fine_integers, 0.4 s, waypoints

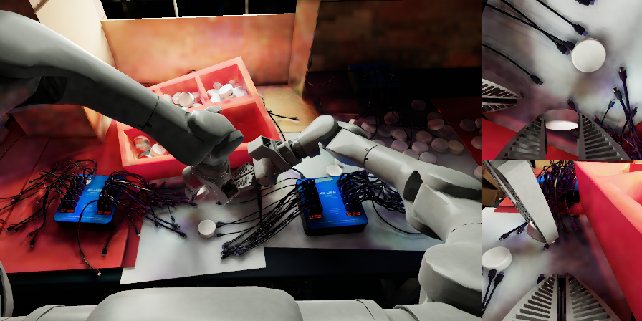R 518 16 33, -6 80 -59, 100 7 0, 8. L 481 88 72, 27 24 -93, -65 76 0, 44. Camera -34 -32 801, 65 0 -76, -2 -100 -2
51841,1559,3314,-15911,-17048,-8073,804,48053,8823,7194,-9740,26136,1823,4446

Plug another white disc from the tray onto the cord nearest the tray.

51895,1647,3365,-15920,-17021,-8108,0,48221,9034,4949,-9629,26018,1871,3320
